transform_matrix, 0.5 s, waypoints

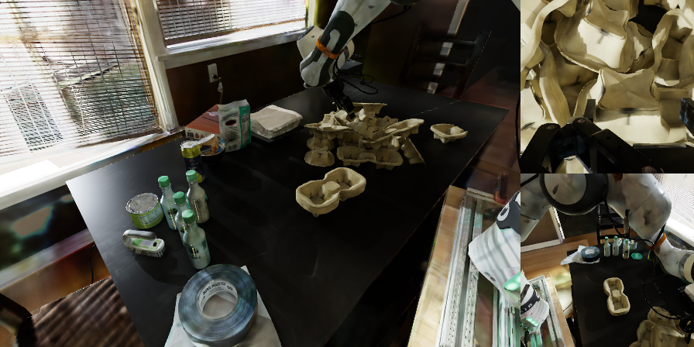R 501 -451 134, -39 -39 -84, -74 67 4, 80. Camera 199 506 540, 50 -64 -58, -80 -59 -4
matrix: -0.545 -0.743 -0.388 0.501 -0.635 0.669 -0.387 -0.451 0.547 0.036 -0.836 0.134; gripper: 0.080

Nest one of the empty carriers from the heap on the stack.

matrix: -0.544 -0.745 -0.386 0.506 -0.616 0.667 -0.420 -0.467 0.570 0.010 -0.822 0.123; gripper: 0.040
